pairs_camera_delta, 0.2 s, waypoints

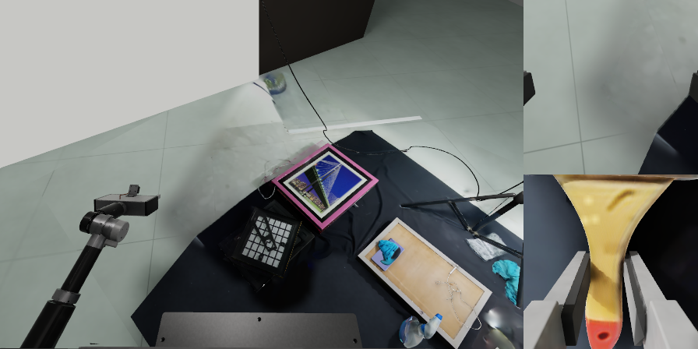R 607 797 759, -2 62 79, 24 77 -59, 17. L -413 77 885, -1 -13 99, 100 5 2, 82. Base. Camera 1107, 1 -62 -78

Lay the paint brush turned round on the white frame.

R: position x=-1 y=-25 z=-23 rotation rx=-0.6 ry=-1.6 rz=-2.4 grip=-17 | L: position x=+0 y=+0 z=+0 rotation rx=-0.1 ry=-0.1 rz=-0.1 | base forward=+0 left=+0 turn_left=+0.0
